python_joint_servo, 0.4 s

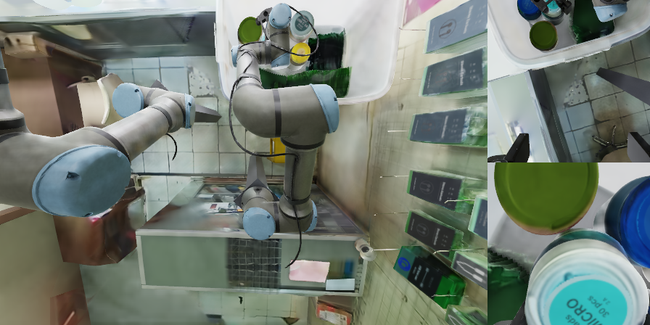R joints -40 -152 -81 -34 92 -25, 562 175 191, 2 8 -100, 97 -26 0, 86. L joints -55 -72 -101 -96 91 95, 367 403 752, 0 0 -100, -87 -50 0, 87. Camera 242 -41 1257, -18 -10 -98, 70 -71 -6
right.servo_j([-0.700, -2.652, -1.407, -0.601, 1.610, -0.438])
right.gripper.move(0.086)
left.servo_j([-0.958, -1.253, -1.771, -1.677, 1.591, 1.660])
left.gripper.move(0.087)

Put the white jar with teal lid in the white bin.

right.servo_j([-0.699, -2.693, -1.391, -0.576, 1.609, -0.438])
right.gripper.move(0.060)
left.gripper.move(0.088)
